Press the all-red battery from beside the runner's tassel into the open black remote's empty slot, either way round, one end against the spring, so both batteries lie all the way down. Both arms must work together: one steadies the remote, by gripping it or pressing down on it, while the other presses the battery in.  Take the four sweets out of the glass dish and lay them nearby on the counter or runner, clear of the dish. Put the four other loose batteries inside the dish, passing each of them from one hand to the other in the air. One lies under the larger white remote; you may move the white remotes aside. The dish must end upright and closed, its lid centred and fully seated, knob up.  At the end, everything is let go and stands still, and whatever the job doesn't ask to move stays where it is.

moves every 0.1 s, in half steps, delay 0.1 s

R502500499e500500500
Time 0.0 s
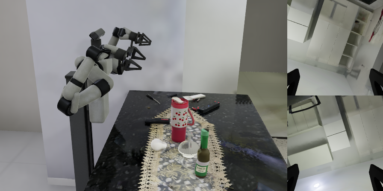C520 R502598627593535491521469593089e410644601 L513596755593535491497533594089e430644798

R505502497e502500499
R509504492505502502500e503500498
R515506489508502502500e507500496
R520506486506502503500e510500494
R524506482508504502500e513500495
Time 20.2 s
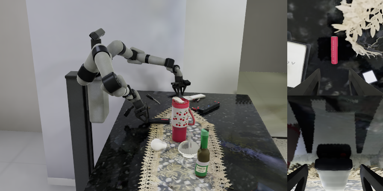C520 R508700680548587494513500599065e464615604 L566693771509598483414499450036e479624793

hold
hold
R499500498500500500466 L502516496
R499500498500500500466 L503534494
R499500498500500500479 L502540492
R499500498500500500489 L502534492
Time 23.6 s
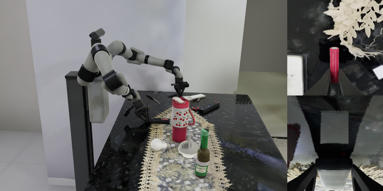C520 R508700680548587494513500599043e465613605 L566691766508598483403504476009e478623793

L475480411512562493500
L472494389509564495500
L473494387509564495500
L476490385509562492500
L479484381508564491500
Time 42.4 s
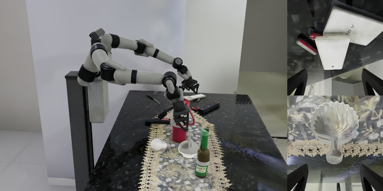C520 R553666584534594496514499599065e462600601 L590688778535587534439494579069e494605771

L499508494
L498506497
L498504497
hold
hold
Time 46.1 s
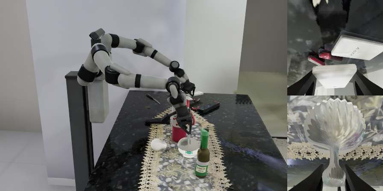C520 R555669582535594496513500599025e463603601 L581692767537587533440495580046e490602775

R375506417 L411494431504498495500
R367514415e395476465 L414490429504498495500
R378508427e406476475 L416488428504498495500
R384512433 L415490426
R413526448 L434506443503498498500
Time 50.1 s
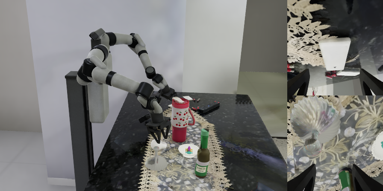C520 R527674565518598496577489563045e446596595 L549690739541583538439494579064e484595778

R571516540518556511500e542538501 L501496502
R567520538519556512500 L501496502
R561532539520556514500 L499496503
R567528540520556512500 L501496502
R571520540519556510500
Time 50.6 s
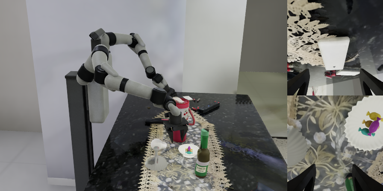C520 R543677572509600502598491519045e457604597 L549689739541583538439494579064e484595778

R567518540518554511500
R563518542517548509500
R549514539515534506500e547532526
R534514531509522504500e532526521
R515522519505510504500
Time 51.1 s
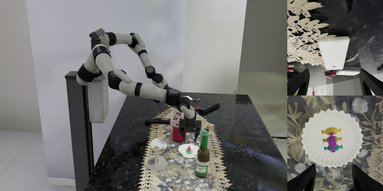C520 R559680580507599512597497474045e471612604 L549689739540583538439494579064e484595778

R503530514
R499520510
R498506504
hold
hold
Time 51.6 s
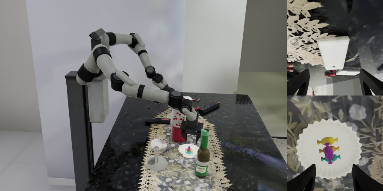C520 R560685582505599513596499473045e473614606 L549689739540583538439494579064e484595778

R495510503500490500482 L512500498489486501473
R492520507500480500482 L526500497480472502473
R489530504500478500490 L543500499473460501486
R488534502500482500500 L540512502468452504500
R492532507500488500500 L543514499464448505500
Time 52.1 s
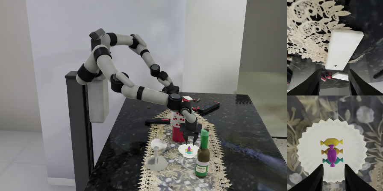C520 R558688582503599513599499484026e473616606 L555688739531589533423503564035e485598779

R499528507 L547512494464446505500
R503522505 L547512490464446505500
R502522503 L546514488462446506500
R502514503 L547516490462446506500
R502508503 L548516491462446506500
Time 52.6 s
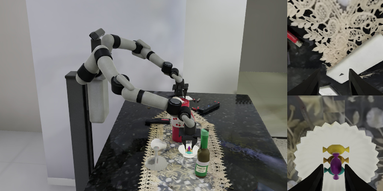C520 R557694583502599513599500487026e474618606 L569688738515598510402514512036e491609777

R504502502 L547514490462446506500
R504500502 L547514490464446506500
R504500502 L544514489467450507500
L538516486469454506500
L528518484475464505500
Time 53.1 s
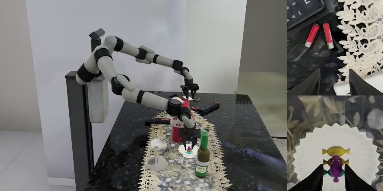C520 R557694583502599513599499487026e474619606 L582688737512598484407505463036e496618773

L522522485481472504500
Re508494507 L511528482490484503500
Re508494507 L501530481497494502500
L498522485
R504496502 L499510494
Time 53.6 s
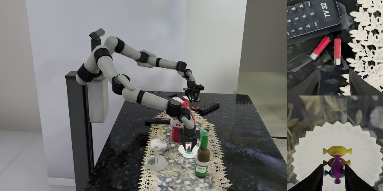C520 R557695582502599513599500487026e475618607 L585692735513596477412500452036e498623769

hold
hold
L501504502
L501504502
L500504500
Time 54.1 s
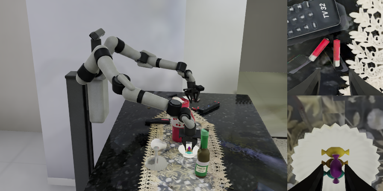C520 R557695583503599513599499487026e475618607 L585693735513596477413500451036e498624768

L499504498
hold
hold
hold
hold
R498500501501500502483 L499516498
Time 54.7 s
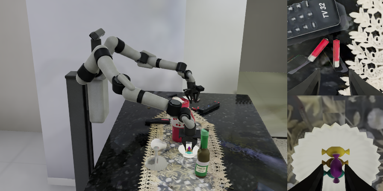C520 R557695583502599513599499487026e475618607 L585693734513596477413500451036e498624768

R498500501501500502483 L497532495500504500500
R500500500500500500491 L496540493
L497536495
L502528495
L503522494
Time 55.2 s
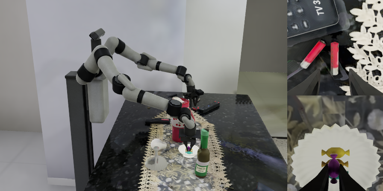C520 R557695583502599513599499488012e475618607 L584700734512597477412500452036e498627767

L502514495
L501506497
hold
hold
R496472493 L502500499500502500472
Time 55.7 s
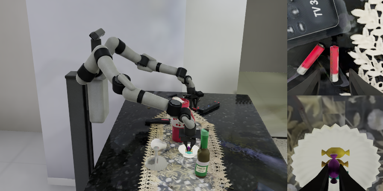C520 R557695583502599513599499488012e474617606 L584702733512597477412500452036e499629766

R493444488 L501500497500502500472
R461454446 L500500500500500500485
R430482409
R417522398
R425548416
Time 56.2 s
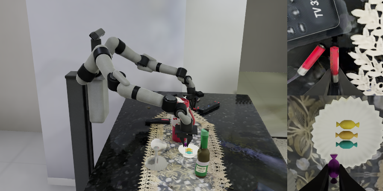C520 R549687573503599514599499489012e470614603 L585702733512597477412500452009e499629766

R462554462
R489550488e503538501
R505546504e507538505
R502548508
R502532508
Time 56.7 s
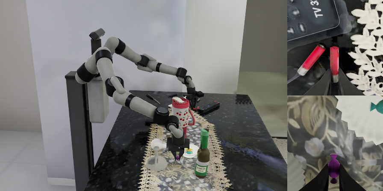C520 R542698564502599513599500487012e468620601 L585702733512597477412500452009e499629766

R502514503
hold
R504498500
R504498500
R506498499
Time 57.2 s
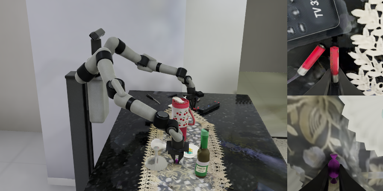C520 R541702565501599514599500487012e469622602 L585702733512597477412500452009e499629766

hold
hold
hold
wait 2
R500500500500500500536 L498474501494500506500
R500500500500500500536 L496448505486498512500
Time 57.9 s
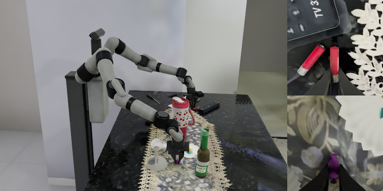C520 R542702565502599514599500488018e469622602 L584702733512597477412499452009e499628766

R499500498500500500524 L482420489479494519500
R500500500500500500506 L476404482473492522500
R499484498 L452414447471492526500
R499470498500504500500 L436426424469492527500
R502448496500508500500 L426432411467494528500
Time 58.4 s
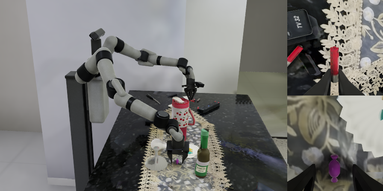C520 R542701566501599514599500488046e469621602 L577684725496590457417473451009e499621769

R505432493499510498500 L427434412467494528500
R525438511499512498500 L431436419470492528500
R541452532499512503500 L429442419471492530500
R549470550502510503500 L428444414470494528500
R552482560504506502500 L427442408467496528500
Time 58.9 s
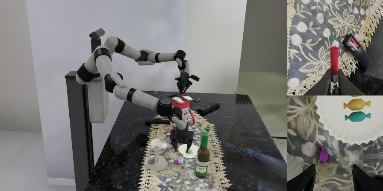C520 R550687569505599512598498478046e468614601 L558664701479570431432439459009e498624770

R538490547502506503500 L425444404468496529500
R527494535501506502500 L425446407469494531500e503536480
R514502520 L425440409469494531500
R507510512 L426430406465492531500
R503516510 L432430408465492531500e491454526
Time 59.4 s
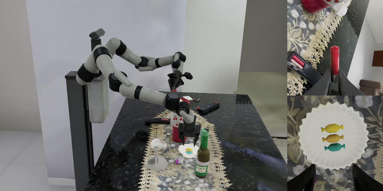C520 R557686578505599514597498476046e472614604 L540650678469541414450416478009e498631767

R499518507 L442446430476492527500e492446527
R498512501 L469448458483492514500
R496510498 L470456459485494511500
R496506498 L476484474493498508500
R496504498 L493498495
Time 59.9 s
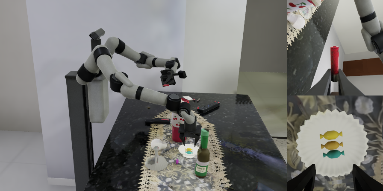C520 R557687579505599514597498476046e473615605 L529639664467522408465407490009e497626770

R496504498 L505502504
R496504498 L504500502e499488503
L504500502e499490503
L504498502
hold
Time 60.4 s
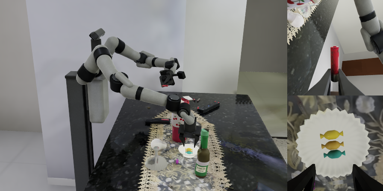C520 R557688579505599514597499475046e473615605 L528640664467523408466407489009e497625770

hold
R500516500
R501532502
R498540505
R500540512
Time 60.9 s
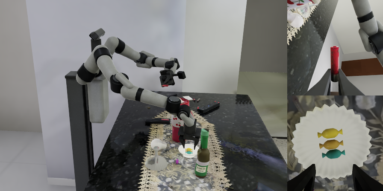C520 R557691578505599513596499474046e473617605 L529639664467522408466406490009e497625771

R502530508
R503526505
R503516505
R502508508
R502504508
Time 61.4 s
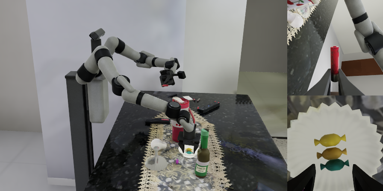C520 R557697578505599513596499473046e475620607 L529639664467522408466406490009e497625771

R502504508
R502504508
R502504508
R501504506
R500502504
hold
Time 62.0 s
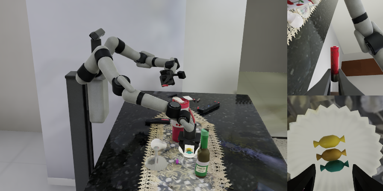C520 R557697579505599513597499474046e475620607 L529639664467522408466406490009e497625771

hold
hold
R501500506501500502482
R501500511501500502482
R502500508498500501490
R498498501498500501495
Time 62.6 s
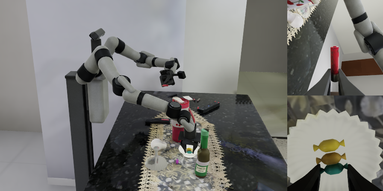C520 R558697580505599513597499475033e475620607 L529639664467522408466407490009e497625771

R498498497500502500495
R497498495500502500495
R498500497500502500506
R498500497
R498498497
R498500497
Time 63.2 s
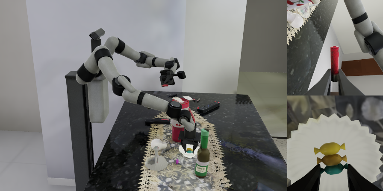C520 R558697581504599513597499476033e475620607 L529639664467522408466407490009e497625771

R498500497
hold
hold
hold
hold
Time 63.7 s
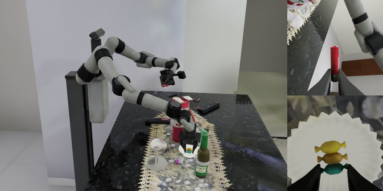C520 R558697581504599513597499475033e474619607 L529639664467522408466407490009e497625771

hold
R501474497502500503500
R500448496503500505500
R464440497505500509500
R436440497507498508500
R398470482504500511500
R375494474503504514500
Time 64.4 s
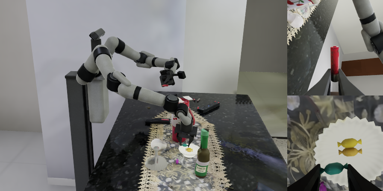C520 R549689583499598518597505477033e468613602 L529639664467522408466407490009e497625771

R398520482503504510500
R433530487502502503500
R469536494
R490538503
R505534504e505530497
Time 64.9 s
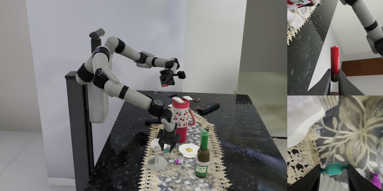C520 R529696579492598520596513474033e455608596 L529639664467522408466407490009e497625771

R507532505e505530497
R502522503
R502508503
R506498503
R506498503
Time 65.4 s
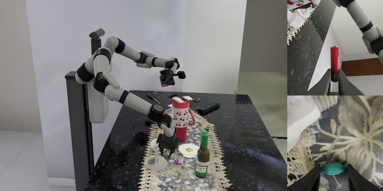C520 R529701579492598521596513474033e456612596 L529639664467522408466407490009e497625771

R508498502
R507496501
R506498503
R504498502
hold
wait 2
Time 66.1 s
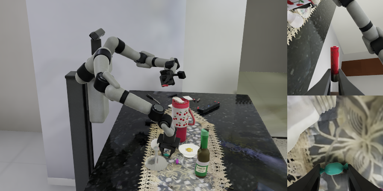C520 R530701580492598520596513475034e456612596 L529639664467522408466407490009e497625771

hold
R500500500500500500514
R500500500500500500514
R500500500500500500510
hold
hold
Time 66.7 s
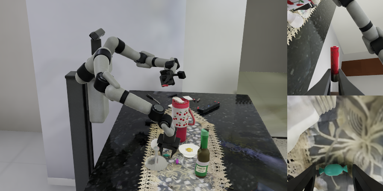C520 R530701580492598521596513475046e456612596 L529639664467522408466407490009e497625771

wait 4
R501486497498514501500
R502472495498530501500
R504452495497548499500
R508440491495560498500
R523446496495566498500
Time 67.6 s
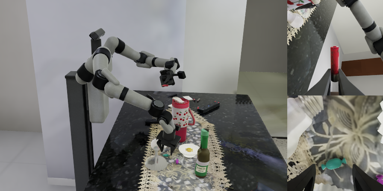C520 R531696579497598520587513452046e455609596 L529639664467522408466407490009e497625771

R536460503495566498500
R551478517496564498500
R565486530498562497500e550536515
R566490527499564498500e560546521
R560496526498564501500
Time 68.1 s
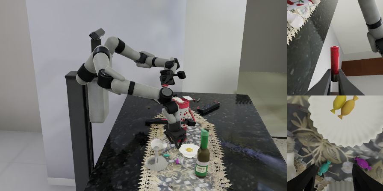C520 R545685579512599511539505408046e463610600 L529639664467522408466407490009e497625771

R551506529500560504500
R555502536503556501500
R546504533502542499500
R530512529503528501500
R517520525504514502500
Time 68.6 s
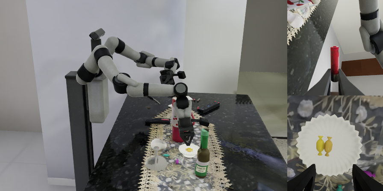C520 R556685582516599504498504400046e477617608 L529639664467522408466407490009e497625771

R506526519
R500518512
R498506504e502492503
Re501488502
hold
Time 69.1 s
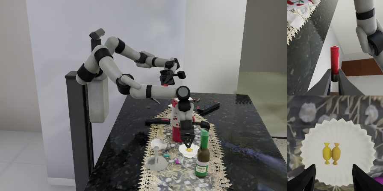C520 R557690585513599504493505400046e480620612 L529639664467522408466407490009e497625771

R505494502
R503496501
hold
hold
hold
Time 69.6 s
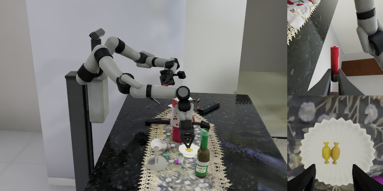C520 R557689585514599504493505400046e481619612 L529639664467522408466407490009e497625771

R506514506500500500494
R508530509500500500494
R508536514
R504536507
R498534501
R498530501
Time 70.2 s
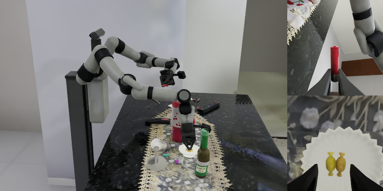C520 R559694587515599505493506400040e483621614 L529639664467522408466407490009e497625771

R500520500e508496509
R497510499e507492508
hold
hold
R498504497
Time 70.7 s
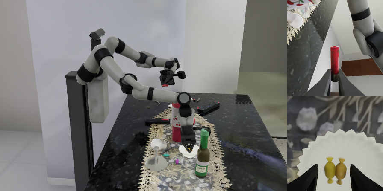C520 R559697587515599505493506400040e484621616 L529639664467522408466407490009e497625771

R498504497
hold
hold
hold
R501502502500500500480
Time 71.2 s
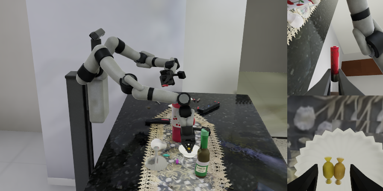C520 R559697586514599504493506400040e484621616 L529639664467522408466407490009e497625771

R501502502500500500480
R500500500500500500490
hold
hold
hold
R499500498500500500507
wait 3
R497470499496494498500
R496442500495486496500
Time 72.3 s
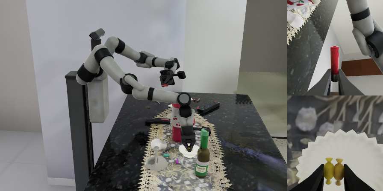C520 R559697587515599504494505400024e483620615 L529639664467522408466407490009e497625771

R479442450494480494500
R465452402491476492500
R456480369490474490500
R450502363491474492500
R453524389495478496500
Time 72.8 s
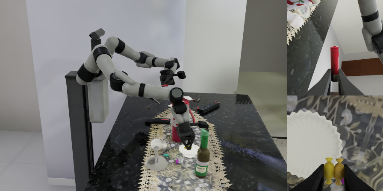C520 R554687567524597501520496402024e472614605 L529639664467522408466407490009e497625771

R456540410496484498500
R477548455499490498500
R490548487
R501546506e506536503
R504544511e507536505
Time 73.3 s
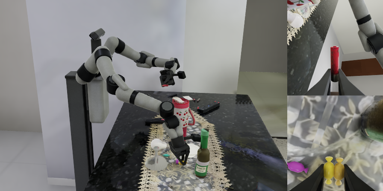C520 R547696553525597500527493404024e469617602 L529639664467522408466407490009e497625771

R499530510
R501514511
R502500503
hold
R502498503
R504498502
R501500502
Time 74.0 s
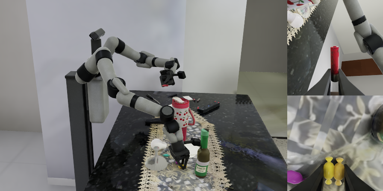C520 R547701554524597501527494404024e469621603 L529639664467522408466407490009e497625771

hold
hold
R500500500500500500516
R500500500500500500516
R500500500500500500511
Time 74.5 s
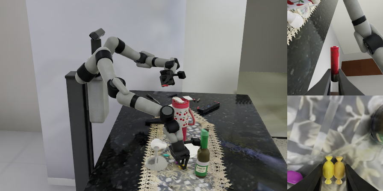C520 R548701554524597501527494404037e469621602 L529639664467522408466407490009e497625771

hold
hold
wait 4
R497472499496488498500
R494446501492476493500
R479418512486464487500
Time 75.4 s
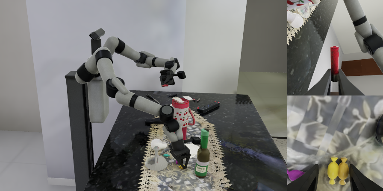C520 R548699557525597502534494406039e466619601 L529639664467522408466407490009e497625771

R468402520481456483500
R457402545480452481500
R452408562478452482500
R452412573478450482500
R456410573480450481500
